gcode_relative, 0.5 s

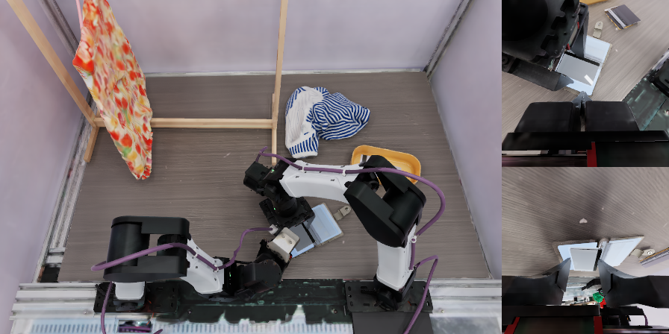R 173 -92 21, 6 -15 -99, 45 -88 16, 57. L 111 -68 19, 66 -63 -42, -67 -74 5, 0. Camera -172 0 960, 50 2 -87, 0 -100 -3

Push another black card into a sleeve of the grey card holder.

T1 G91 G1 X-2.2 Y3.3 Z0.1 A4.9 B3.0 C0.0 S56.6
T2 G91 G1 X0.0 Y-0.4 Z0.0
